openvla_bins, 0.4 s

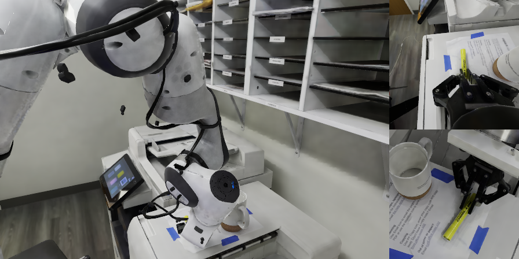R -2 317 824, -20 58 79, 94 -11 31, 17. Camera 593, -1 -95 -32

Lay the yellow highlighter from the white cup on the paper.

128 128 128 128 128 128 1
